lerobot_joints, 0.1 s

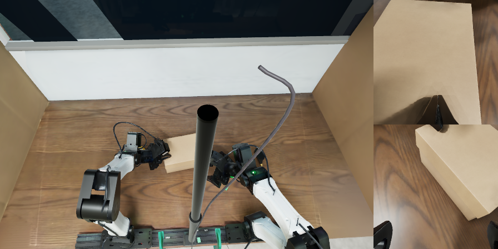R joints 14 57 34 -27 -34 -37, 231 -93 160, 37 67 -65, 89 -45 5, 85. L joints -6 93 44 -8 53 51, 316 78 115, 23 -82 -52, -96 -27 0, 0. Camera -119 28 1008, 56 -4 -83, -5 -100 1
{"right_j1.pos": 14.2, "right_j2.pos": 57.3, "right_j3.pos": 34.1, "right_j4.pos": -27.1, "right_j5.pos": -33.7, "right_j6.pos": -37.4, "right_grip.pos": 92, "left_j1.pos": -6.4, "left_j2.pos": 92.8, "left_j3.pos": 44.0, "left_j4.pos": -8.3, "left_j5.pos": 52.7, "left_j6.pos": 51.3, "left_grip.pos": 0}

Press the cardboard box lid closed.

{"right_j1.pos": 10.0, "right_j2.pos": 54.8, "right_j3.pos": 30.7, "right_j4.pos": -23.1, "right_j5.pos": -30.9, "right_j6.pos": -32.4, "right_grip.pos": 94, "left_j1.pos": -6.0, "left_j2.pos": 94.9, "left_j3.pos": 45.5, "left_j4.pos": -8.6, "left_j5.pos": 53.0, "left_j6.pos": 51.8, "left_grip.pos": 0}
